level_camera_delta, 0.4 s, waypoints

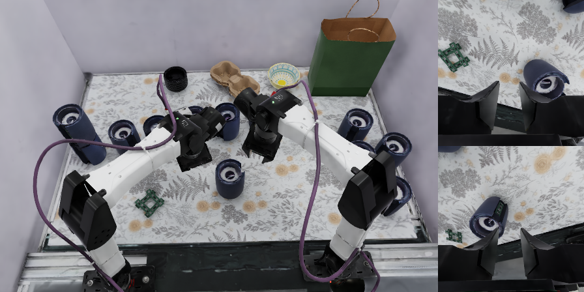R 89 777 464, 3 96 29, 91 9 -41, 35. L -92 789 448, -14 89 43, 92 -4 39, 34. Camera 952, -2 84 54, 100 3 0

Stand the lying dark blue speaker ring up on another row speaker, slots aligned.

R605492493492535502499 L558510488511489506499
